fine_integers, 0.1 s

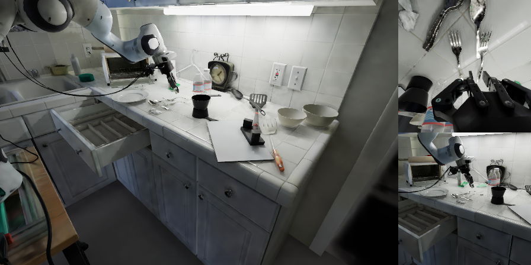R 810 66 67, 30 -23 -93, 62 79 1, 30. Camera 133 -776 419, 62 60 -51, 70 -71 1
81022,6642,6722,9097,26169,-1656,3026

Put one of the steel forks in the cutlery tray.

82492,6824,3420,8888,26455,-1695,3084
